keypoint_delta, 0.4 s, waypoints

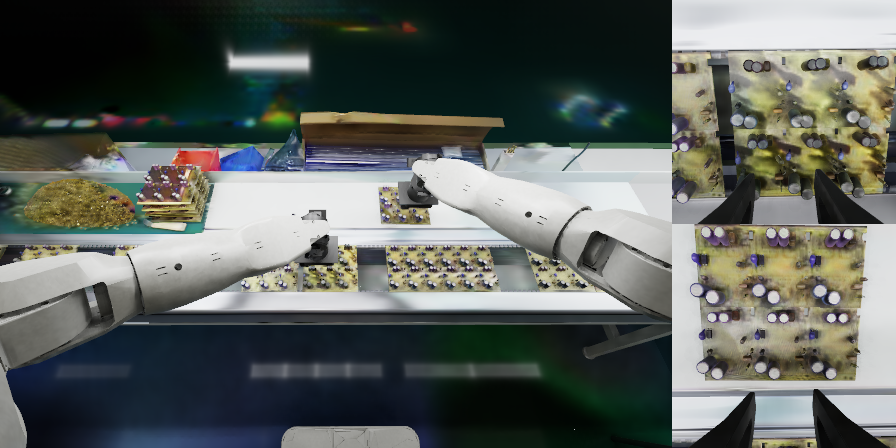R 220 777 559, 1 96 27, 100 -1 0, 36. L -41 781 389, 2 98 22, 100 -2 -1, 36. Base. Head 0 58. Camera 861, 0 84 54, 100 0 0

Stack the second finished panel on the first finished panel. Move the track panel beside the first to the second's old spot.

R498508344491498500500501499 L367512493501498511492497508 B500500500
